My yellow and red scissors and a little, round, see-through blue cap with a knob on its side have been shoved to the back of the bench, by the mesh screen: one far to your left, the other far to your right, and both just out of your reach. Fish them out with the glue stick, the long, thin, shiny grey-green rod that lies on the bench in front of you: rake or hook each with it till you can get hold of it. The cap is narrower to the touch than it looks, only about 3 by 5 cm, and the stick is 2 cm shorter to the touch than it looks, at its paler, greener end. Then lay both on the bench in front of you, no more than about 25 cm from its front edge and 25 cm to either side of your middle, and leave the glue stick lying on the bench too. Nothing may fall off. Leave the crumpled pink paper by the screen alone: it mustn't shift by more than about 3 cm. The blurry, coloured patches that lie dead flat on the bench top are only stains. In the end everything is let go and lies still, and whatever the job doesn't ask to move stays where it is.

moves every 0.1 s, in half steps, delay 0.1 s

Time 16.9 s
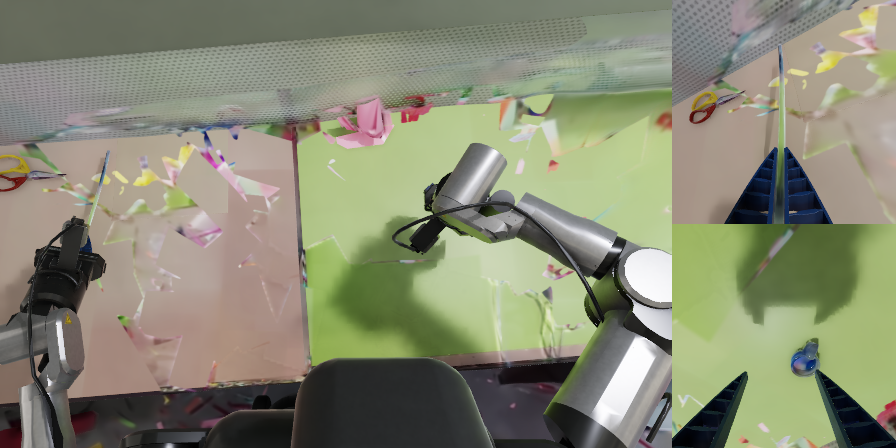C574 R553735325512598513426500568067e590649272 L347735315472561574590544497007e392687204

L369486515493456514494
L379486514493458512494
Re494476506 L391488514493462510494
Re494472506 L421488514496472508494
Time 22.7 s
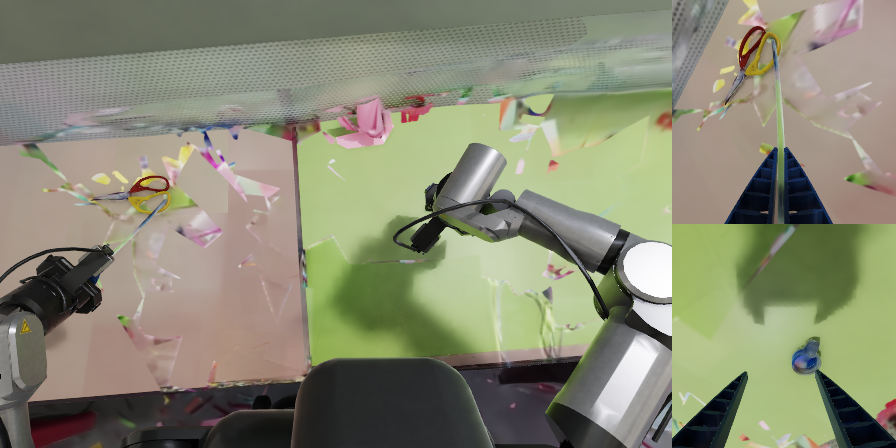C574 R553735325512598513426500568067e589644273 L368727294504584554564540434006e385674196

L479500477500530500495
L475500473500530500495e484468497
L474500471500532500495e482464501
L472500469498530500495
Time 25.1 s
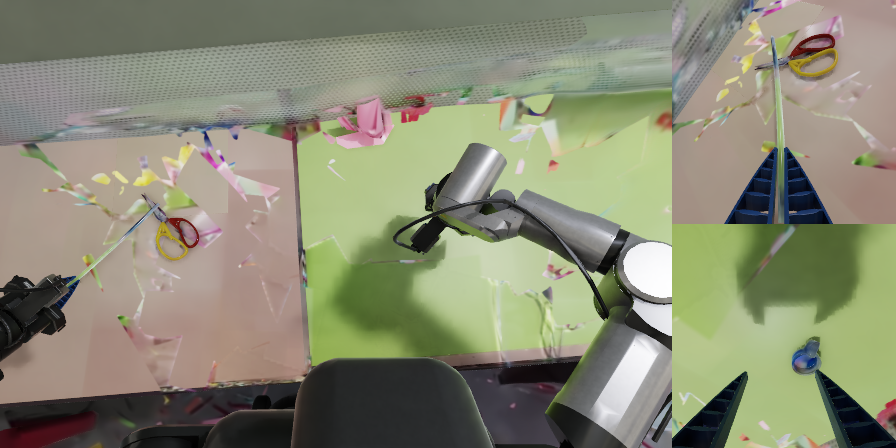C574 R553735325512598513426500568067e589644273 L359729290524570568571535439006e383668193

L507536522511460475495
L507536522509460476495
L505538522509460476495
L507536522511460477495
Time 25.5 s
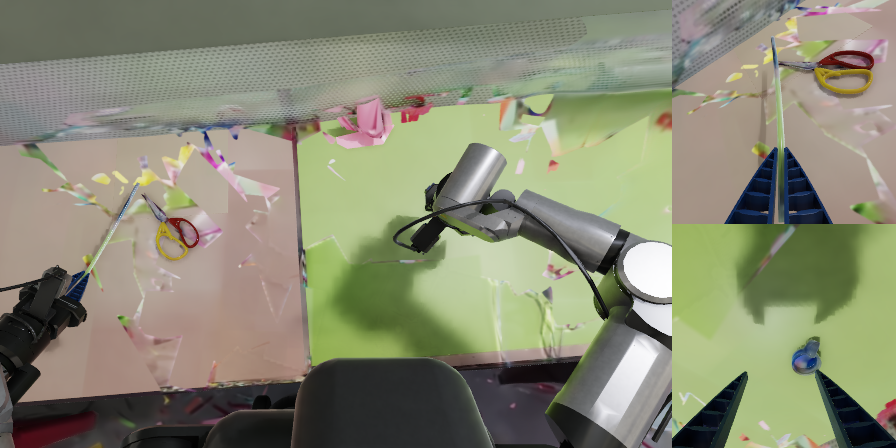C574 R553735325512598513426500568067e589644273 L359736295513562578591523466006e388676190

L507536522511460477495
L507536522511460475495
L505536522509460478495
L507536522509462479495
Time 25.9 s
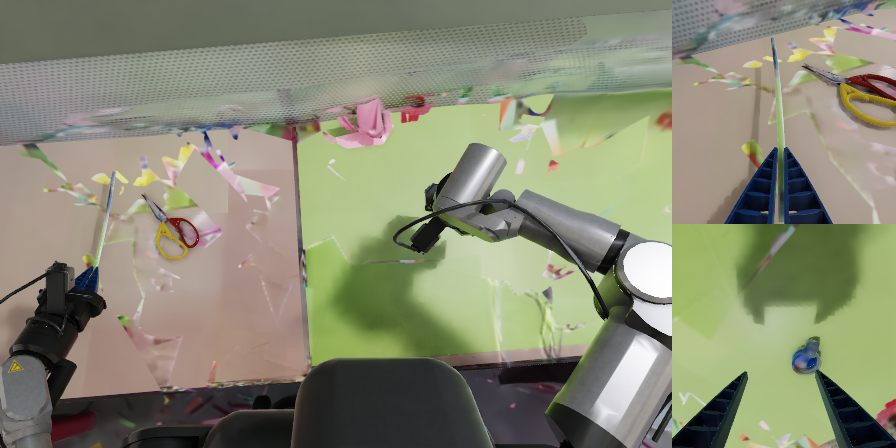C574 R553735325512598513426500568067e589644273 L359744299498555583600508497006e394683188

L509540522507470486495e532540508
L507548518505474490495e533542514
L503540516504480494495
L503536512502488498495
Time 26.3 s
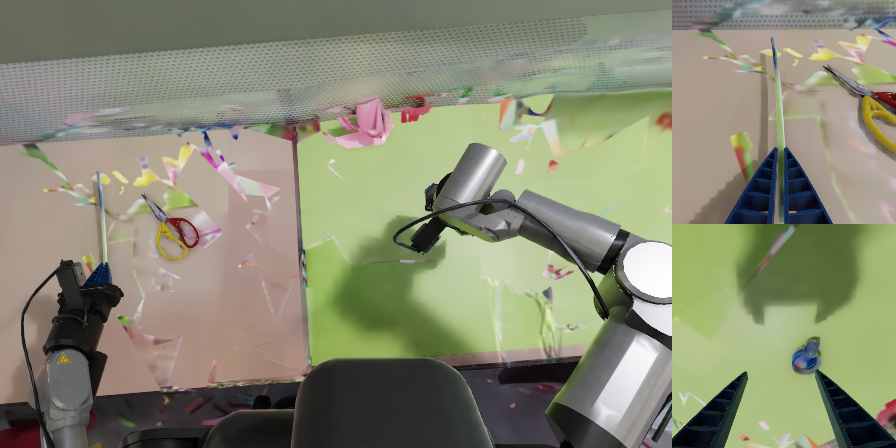C574 R553735325512598513426500568067e589644273 L360752302486553584599500516006e399689190

L500518508
L502506504
hold
hold
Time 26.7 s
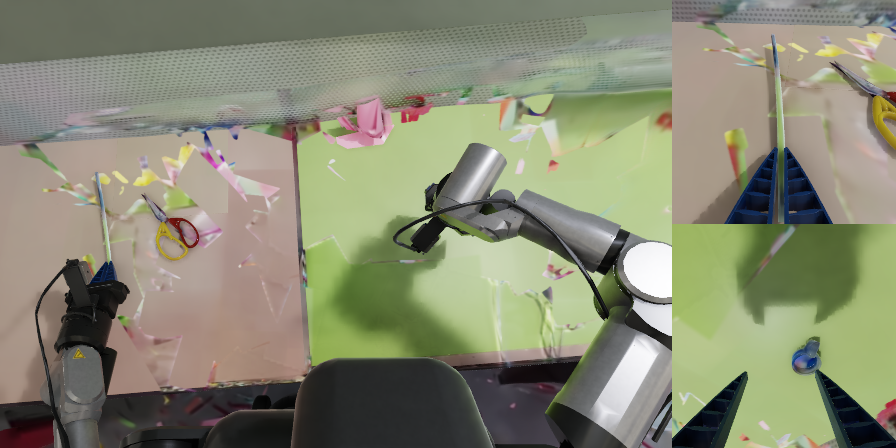C574 R553735325512598513426500568067e589644273 L360754303484552584598500519006e400691191

L500502500500500500525
L500502500500500500525
L502500500500500500518
hold
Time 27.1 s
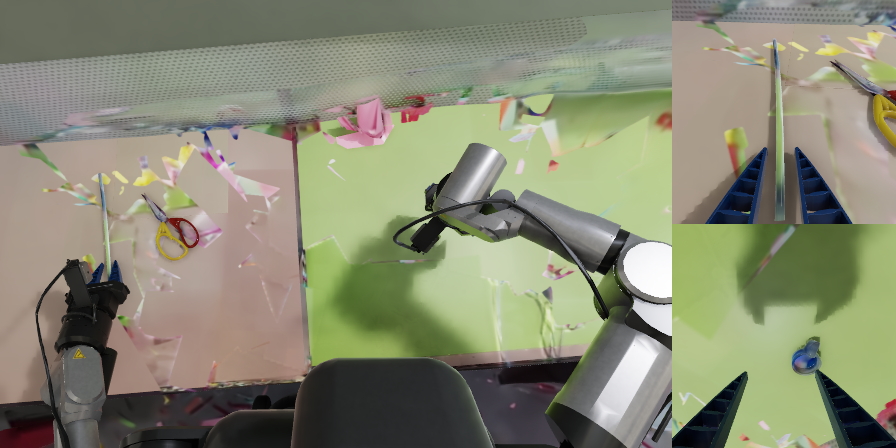C574 R553735325512598513426500568067e589644273 L360754303484552584598500519029e400691191

hold
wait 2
R501508510 L501468510498498500500
R501516518500498500500 L503436520
R501526526500496498500 L530446542492496498516
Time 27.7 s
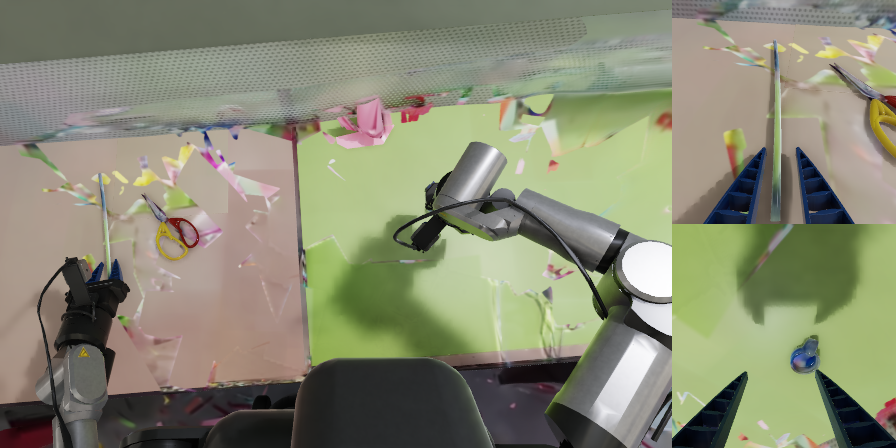C574 R553736327512598514426499567067e588645273 L361749305484553583598499520029e402692192

R501520516 L532476538488484497516
R501522518498496500500 L555480561486474495510e574576572
R503530524 L576484578478464491500
R503536528500498500500 L599482601475462487500
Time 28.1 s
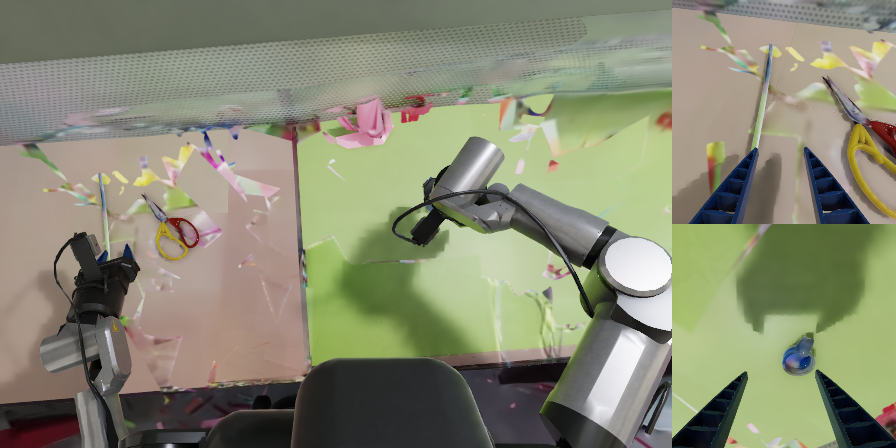C574 R553740332512598514424500565067e585648275 L371748314472567569592499538045e411700204

R501538520e477516511 L593488595479468489500
R503538516 L584498582483474491500
R503528510 L555520551490484495500e492486569
R500520506 L532530532e469482528
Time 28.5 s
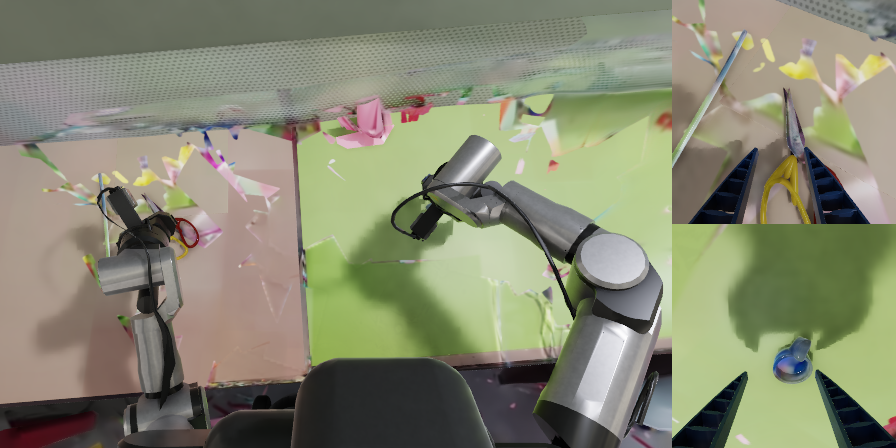C574 R554747335512598514424500564067e581651276 L388748329465576554583498556045e420706227

R500512502 L504524508
R502506500 L500508500
L496498500
hold
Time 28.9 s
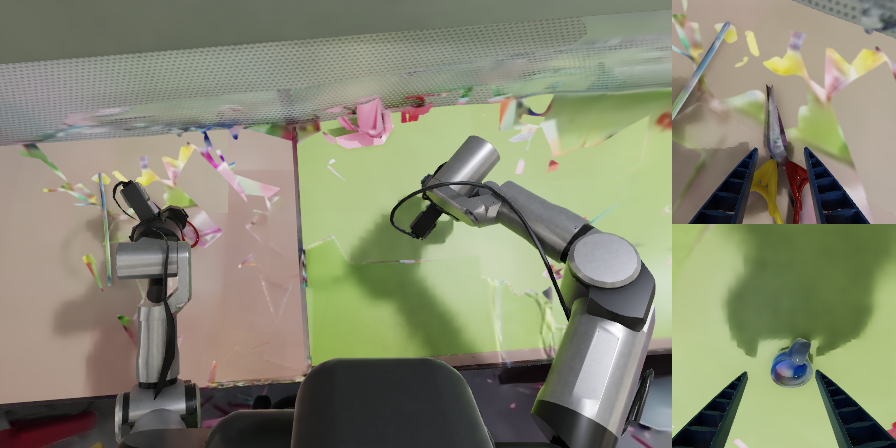C574 R554748336512598514423500564067e580652277 L389751330464577553583500556045e416704229

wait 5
R498504500 L498504500
R498508500 L498508500
R500508500500498500500 L496510498e470486500
R500508500 L498510498e462482500
R500508500 L494510496
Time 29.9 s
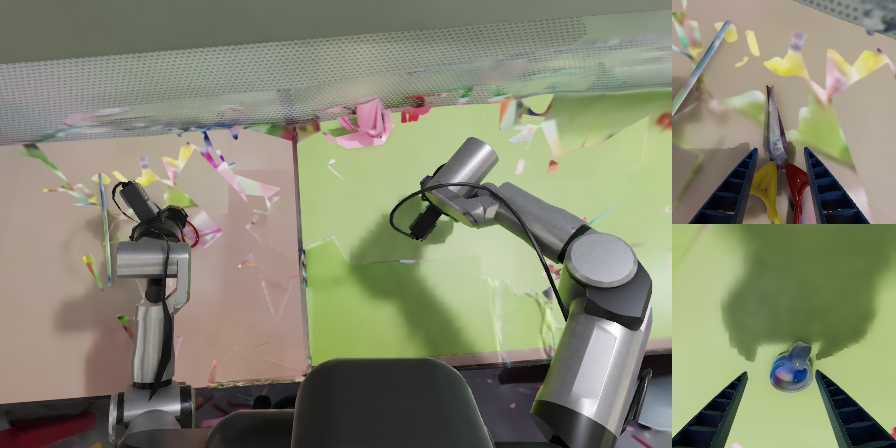C574 R553750336511598514423500564067e580653277 L388752330464576554583499556045e414703229

R498508498 L500512498496502500500
R500508498 L498512498e476486503
R500508500 L500510502e470482502
R500510500 L498508500
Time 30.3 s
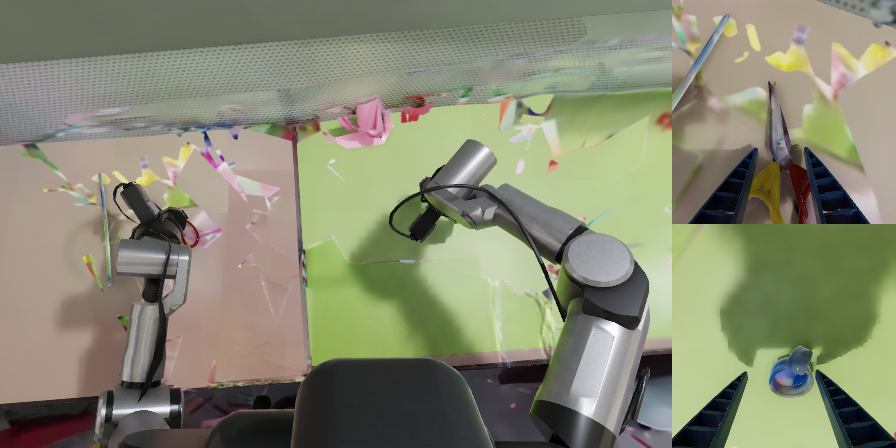C574 R553751335511598514423500564067e579654277 L387754330464577553583500556045e410701229

R498510500 L502510500
R500506498 L500510500
L500510500e488492501
L502510500e486490501
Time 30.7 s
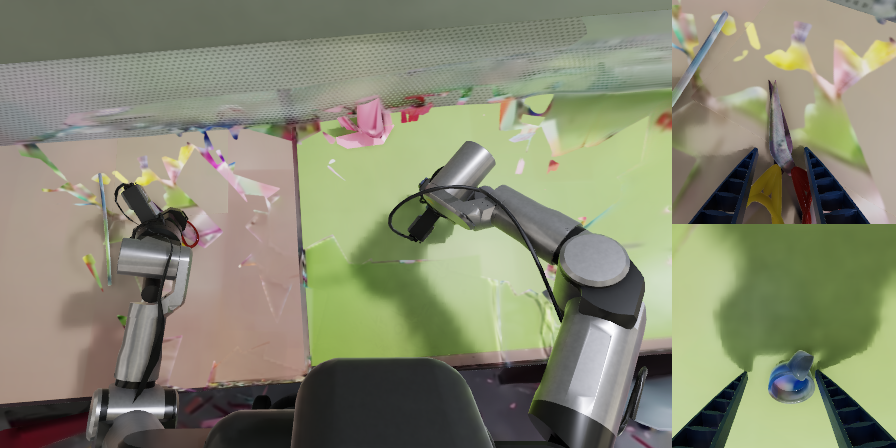C574 R553753335512598514423500564067e579655277 L387756330464577553583500556045e408699229

L500510500
L502512498
L502516496
R500504500498500500488 L502514494498500500488
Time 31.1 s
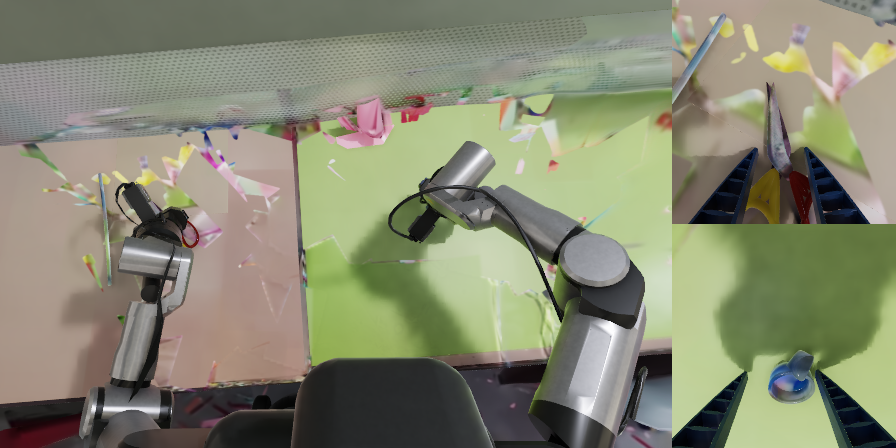C574 R553753335511598514423500564067e579655277 L387756332464576554583500555045e406698229

R500500500500500500488 L500500500500500500488
R500500500500500500493 L500500500500500500493
L500500498
hold
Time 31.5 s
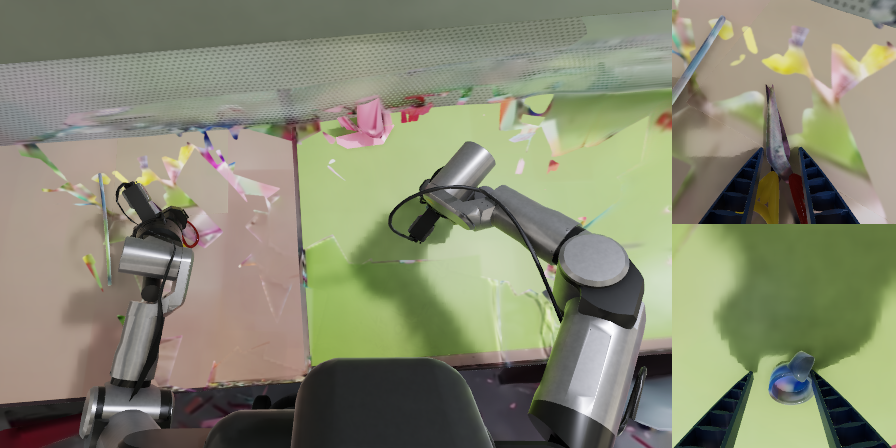C574 R553753335512598514423500563056e579655277 L387756332464576555583500555035e406698229

hold
hold
hold
R500500500500500500460 L500502498500500500465
R500500500500500500460 L500502500500500500465
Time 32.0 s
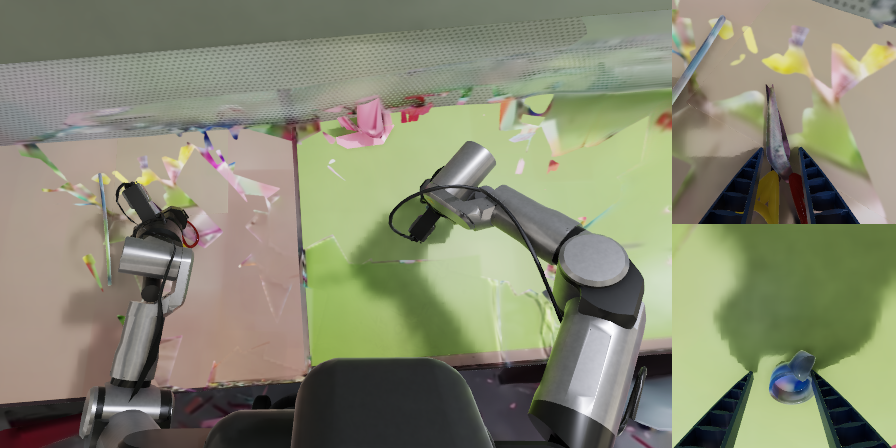C574 R553753335512598514423500563043e579655277 L387756332464576555583500555023e406698229

R500500500500500500460 L500500500500500500478
R500500500500500500475 L500500500500500500478
R500500500500500500476 L500500500500500500478
R500500500500500500476
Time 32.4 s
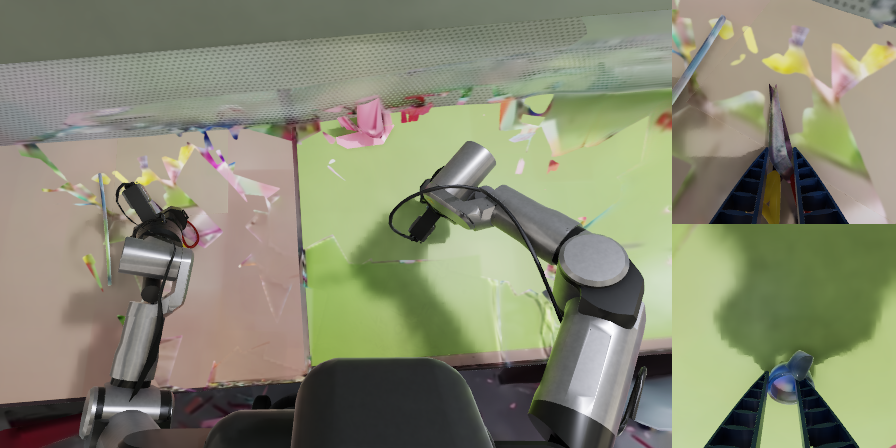C574 R553753335512598514423500563025e580654276 L387756332464576555584500555023e406698228

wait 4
R498480494 L510468493
R495458488 L521438487
R491446476 L549436473502516500490
R484444465 L574454456502532500490
R479464447 L589482435500542500490
